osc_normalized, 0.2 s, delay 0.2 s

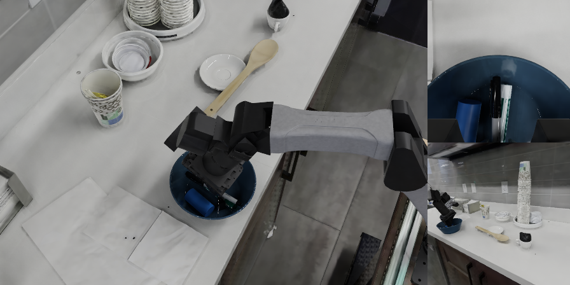R 460 141 44, 39 -6 -92, -12 -99 1, 23. Camera 254 554 895, 26 -49 -83, -89 -47 0

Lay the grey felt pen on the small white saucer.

[-0.002, 0.005, 0.002, 0.000, 0.000, 0.000, 1.00]
